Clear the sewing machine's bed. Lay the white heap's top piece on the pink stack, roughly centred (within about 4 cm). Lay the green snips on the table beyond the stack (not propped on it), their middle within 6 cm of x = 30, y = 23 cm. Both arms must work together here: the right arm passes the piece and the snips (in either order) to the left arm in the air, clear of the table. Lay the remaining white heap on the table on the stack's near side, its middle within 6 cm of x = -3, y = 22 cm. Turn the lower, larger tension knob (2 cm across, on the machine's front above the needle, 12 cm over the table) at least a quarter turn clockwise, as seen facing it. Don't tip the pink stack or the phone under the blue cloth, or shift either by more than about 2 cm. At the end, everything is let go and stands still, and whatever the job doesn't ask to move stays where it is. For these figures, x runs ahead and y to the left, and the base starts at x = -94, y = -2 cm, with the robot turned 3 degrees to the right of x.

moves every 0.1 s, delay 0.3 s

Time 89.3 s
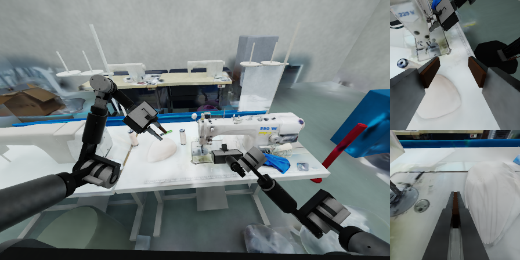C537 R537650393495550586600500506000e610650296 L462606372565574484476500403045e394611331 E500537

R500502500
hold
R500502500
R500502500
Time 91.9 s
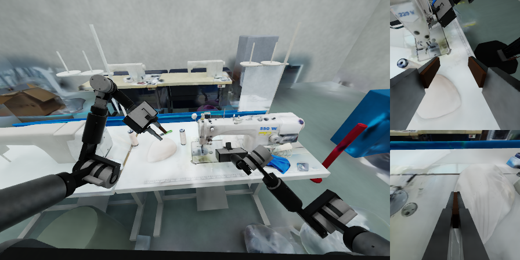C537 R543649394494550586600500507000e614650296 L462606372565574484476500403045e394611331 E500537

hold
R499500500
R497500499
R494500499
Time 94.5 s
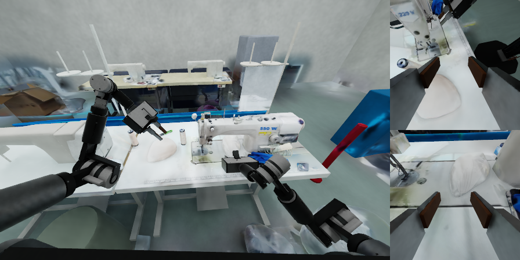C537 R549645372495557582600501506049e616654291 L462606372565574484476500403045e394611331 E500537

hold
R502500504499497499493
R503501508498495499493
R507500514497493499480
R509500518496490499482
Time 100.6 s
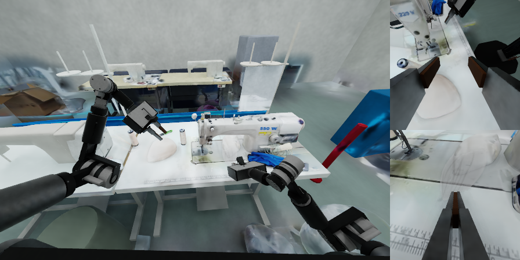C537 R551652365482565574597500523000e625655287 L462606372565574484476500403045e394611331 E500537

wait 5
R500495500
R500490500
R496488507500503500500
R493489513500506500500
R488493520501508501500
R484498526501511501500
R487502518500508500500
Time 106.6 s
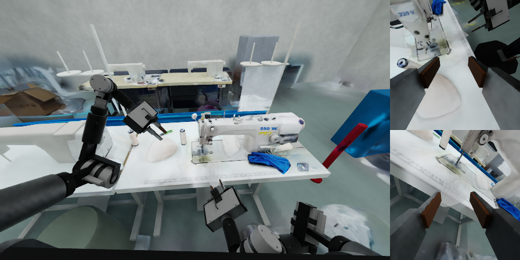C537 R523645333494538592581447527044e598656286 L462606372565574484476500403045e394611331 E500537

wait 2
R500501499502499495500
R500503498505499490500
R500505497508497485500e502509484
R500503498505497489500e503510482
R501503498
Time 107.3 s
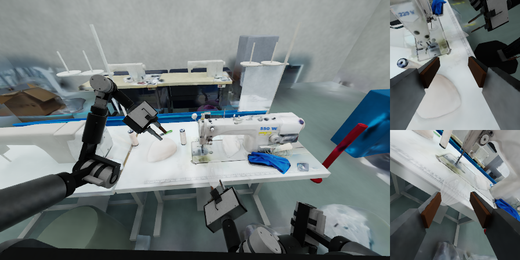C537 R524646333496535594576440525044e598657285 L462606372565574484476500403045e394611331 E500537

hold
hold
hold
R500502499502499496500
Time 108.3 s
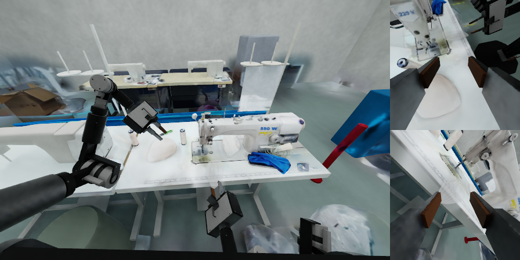C537 R523648332496521598552417520044e603665269 L462606372565574484476500403045e394611331 E500537

R502510497510494480500e519509461
R503511497509495480500
R502509498510494481500
R500506505507496487500e513502480
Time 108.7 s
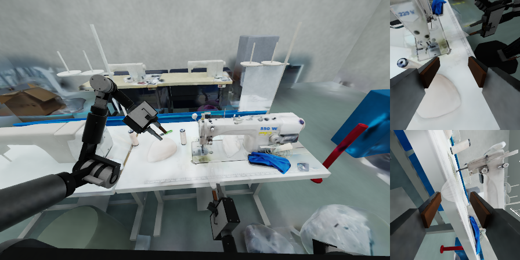C537 R524652331491508599522403510044e611669254 L462606372565574484476500403045e394611331 E500537

R500505511503498493500e503502484
R499502515501499497500
R498499518
R498498516e491501489
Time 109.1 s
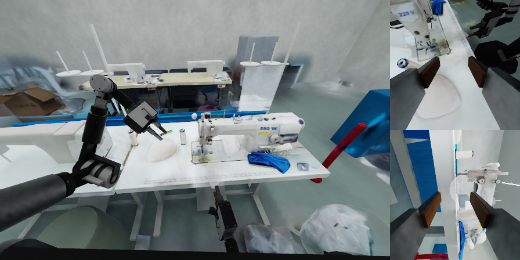C537 R524654333485500599502400501044e616670247 L462606372565574484476500403045e394611331 E500537

R498499512e490502478
R500501505
hold
hold
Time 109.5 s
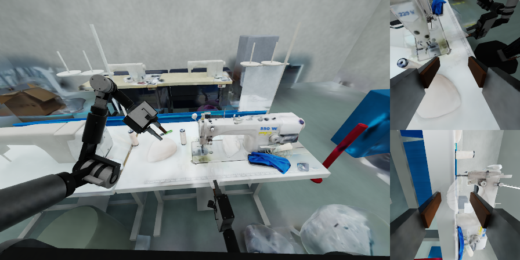C537 R523654339485500599501400500044e614671245 L462606372565574484476500403045e394611331 E500537

hold
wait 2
R500500500500500500462
R500500500500500500462
R500500500500500500483
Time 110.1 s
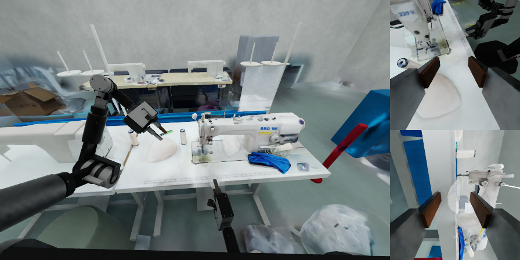C537 R523654340485500599501400500044e613671243 L462606372565574484476500403045e394611331 E500537

hold
hold
hold
hold
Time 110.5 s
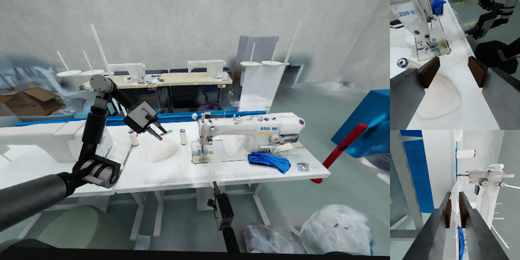C537 R523654340485500599501400500010e613671243 L462606372565574484476500403045e394611331 E500537

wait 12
R500492500 L505500498
R500484500 L510501495501501500500
R499475502499500500491e485501482 L516501492501502501500
R499470503497500501491e479500480 L521501490500502501500
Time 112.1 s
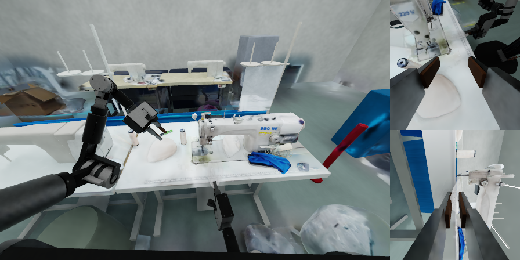C537 R523653340485500599501400500010e612671242 L463606372565574484476500403045e395611331 E500537

R498473506487501505491 L523501489500502500500
R493475510480500507491 L523501489500502500500
R491474512479499509504 L523501489500502500500e504499500
R491474512479499509500 L523501489500502500500e502498501
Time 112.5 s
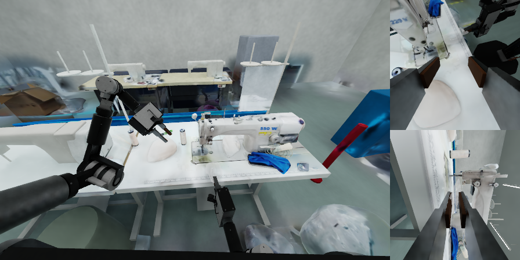C537 R523643341486510598503401510009e603670240 L471606368564575483473500404045e399612331 E500537

R491474512478499508490 L522502489500502500496
R490474512478499508491 L523501489500503500500
R488474511479500509504e449468551 L518501491
R487474510479500509500e459464559 L513501493e495496503
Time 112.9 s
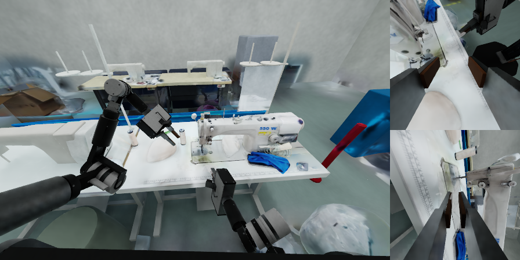C537 R519633346481540590515411543009e582664250 L481607363564575481471500404043e402612330 E500537

R486474511480499508490 L506500497e488495504
R485476510479499508491
R484478508478499508504e497455575
R485476509480499507500e503455567
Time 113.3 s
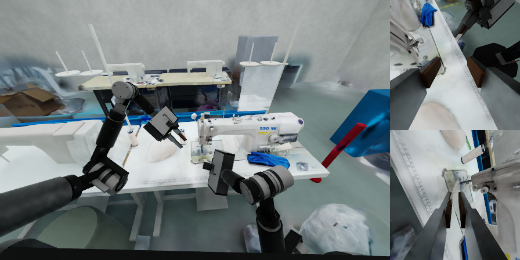C537 R514624350474564572525432569009e564650271 L487607360563575480469500405042e404612330 E500537

R485478509480499507490 Le489495503
R483480508479499507491 Le487494504
R482481506478499508504e502460537
R483480506478499508500e503462532
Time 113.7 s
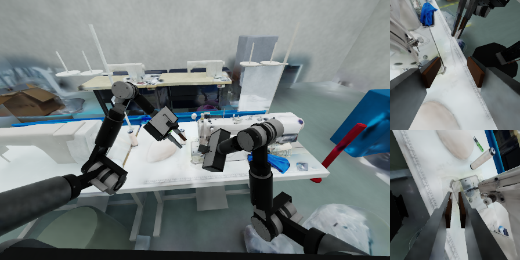C537 R507616353464581547530462588009e560632295 L487607360564574479469500405042e402611331 E500537

R488484505483500505500
R491488504488500504490
R495494502494500502504e504490509 Le492495503
R499498501e505498505 Le493496502
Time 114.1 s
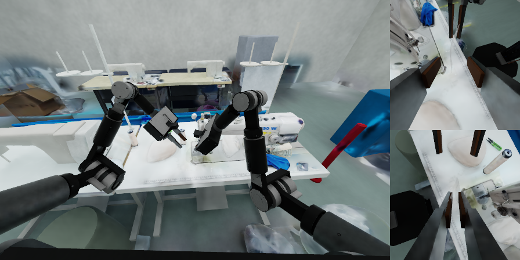C537 R500609355455587520532494595009e560618307 L487607360563575480469500405042e400610332 E500537

R501500500501500500490
R500500500
R500500500500499500504
hold
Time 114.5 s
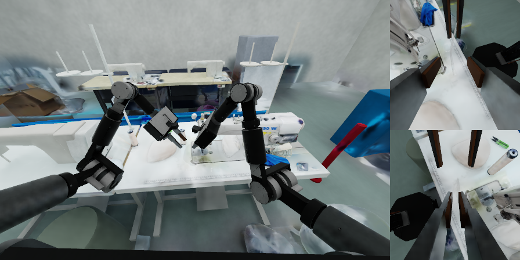C537 R499607356453587516532500595009e560614310 L487607360563575480469500405042e398609332 E500537

hold
R500499500500500500490
R500500500500500500504
hold
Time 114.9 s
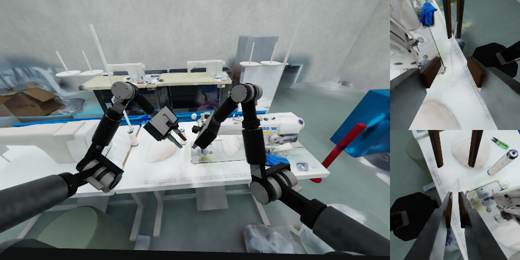C537 R499607356453587516532500595009e560614310 L487607360563575480469500405042e398609332 E500537

hold
R500499500500500500490
R500499500500500500504
hold
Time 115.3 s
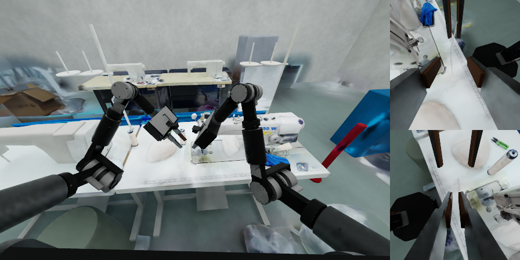C537 R499607356453587516532500595009e560614310 L487607360563575480469500405042e398609332 E500537

hold
R500500500500500500490
R500500500500500500504
hold
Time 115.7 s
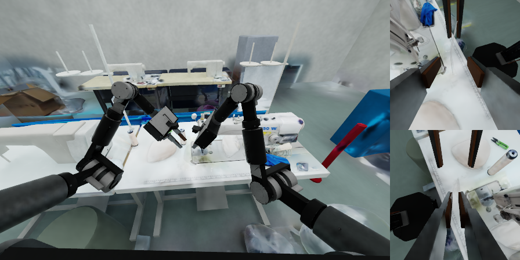C537 R499607356453587516532500595009e560614310 L487607360563575480469500405042e398609332 E500537

hold
R500500500500500500490
R500500500500500500504
hold
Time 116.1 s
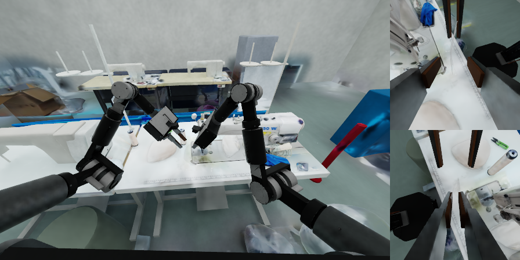C537 R499607356453587516532500595009e560614310 L487607360563575480469500405042e398609332 E500537

hold
R500500500500500500490
R500500500500500500504
hold
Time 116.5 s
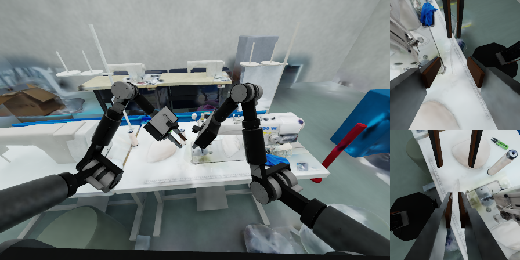C537 R499607356453587516532500595009e560614310 L487607360563575480469500405042e398609332 E500537

hold
hold
hold
L504503499
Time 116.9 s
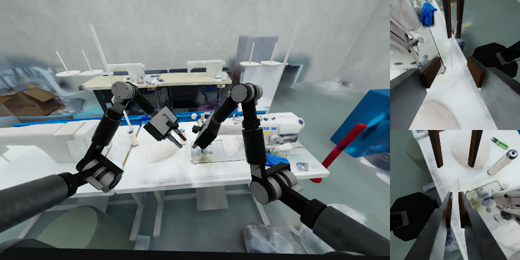C537 R499607356453587516532500595009e560614310 L487607360563575480469500405042e398609332 E500537

L508506497
L513509496
L516512495500501500500
L517513494
L518513495e502503499
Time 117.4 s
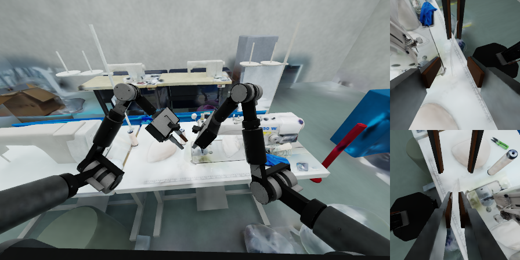C537 R499607356453587516532500595009e560614310 L490609359563575480469500405042e399611331 E500537

L514510496e498500500
L508508497
L504504498
hold
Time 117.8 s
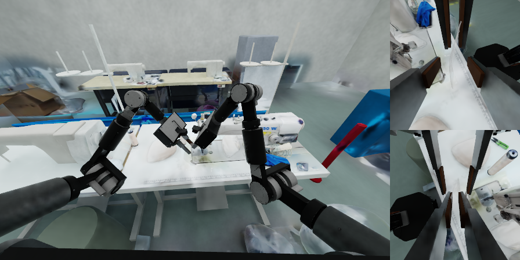C537 R499607356453587516532500595009e560614310 L497615357563575479468501405042e401612330 E500537

hold
hold
L500500500500501499465
L500500500500501499465
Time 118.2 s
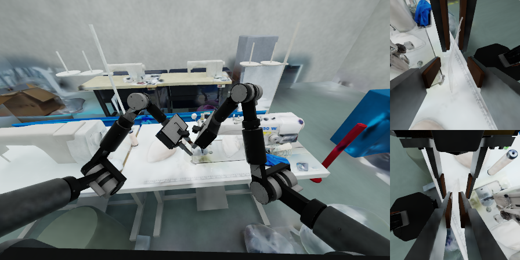C537 R499607356453587516532500595009e560614310 L498616357563575479468500405042e402613330 E500537

L500500500500500500486
hold
hold
hold
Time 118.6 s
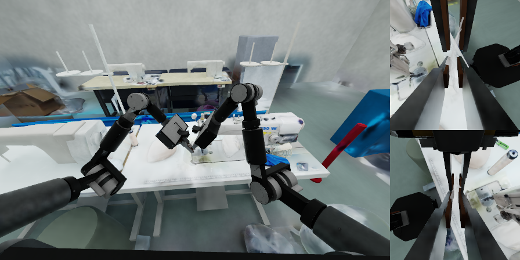C537 R499607356453587516532500595009e560614310 L498616357563574479468501405009e401613330 E500537

hold
hold
hold
hold
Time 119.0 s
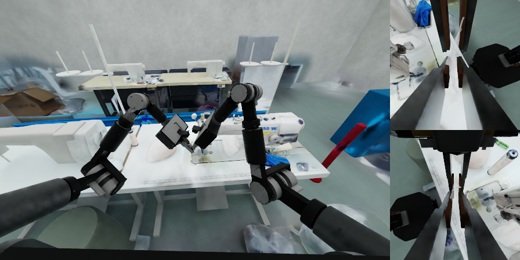C537 R499607356453587516532500595009e560614310 L498616357563574479468501405009e401613330 E500537

R500500500500500500525
R500500500500500500525
R500499500500500500510
hold
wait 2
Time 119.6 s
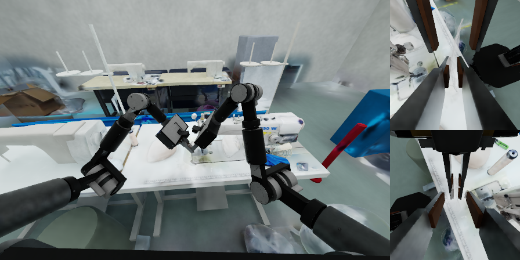C537 R499607356453587516532500595033e560614310 L498616356563574479468501405009e401613330 E500537

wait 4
R506489498
R513477496
R516484499507505501500 L490496503500495499500
R517494501514509502500e522519504 L479493506500490497500e475509497
R516507501517511503500e529531499 L465491510500483496500e465518491
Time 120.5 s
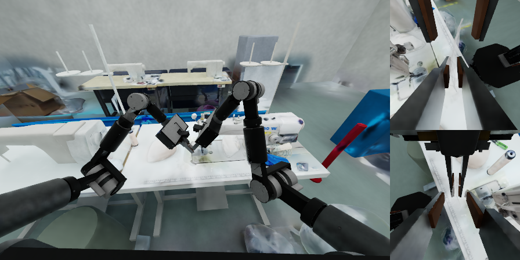C537 R502603355453587516532500595033e562615311 L498616357563574479468501405009e399614330 E500537

R516515504519513502500 L453488512500478495500
R516517503519514502500 L451487513500477494500
R515517502520513502500 L451487513500476494500
R515517502520513502500e535537485 L454489516500477494500
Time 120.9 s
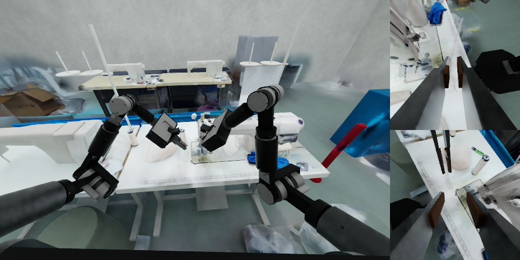C537 R508604356456578545548478585033e570623310 L484611361571570495492502400009e389620327 E500537

R515518503519513502500e539534486 L456491520500477494500e484520483
R514517505519513502500 L460493526501481495500e491516486
R512517506519513502500 L466496530502485495500
R510517508519509497500 L470499537502486496500
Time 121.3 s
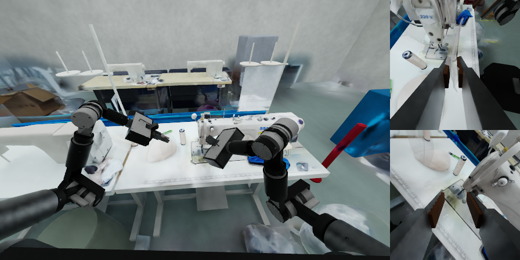C537 R515610357465558574564457563034e582639302 L464606369574563522528501404009e377628320 E500537

R508516510519507491500e531511496 L473501541502487496500
R506515513519506488500e528505502 L474502542502488496500
R504514515519504486500 L475502543502488496500
R503514517519504485500 L475502543503487496500e508506497
